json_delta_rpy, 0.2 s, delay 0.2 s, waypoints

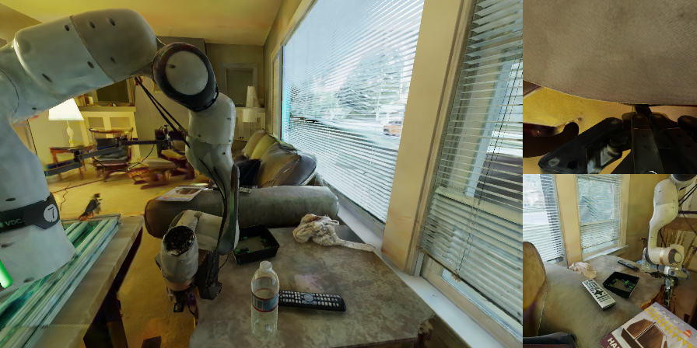R 260 128 -74, -8 41 -91, -14 -91 -40, 1. Camera 362 -472 520, 24 93 -28, 97 -25 2

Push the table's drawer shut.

{"arm": {"position": {"x": 13.0, "y": -1.4, "z": 1.0}, "rotation": {"roll": 0.3, "pitch": -1.8, "yaw": 0.1}, "grip": 0.00}}
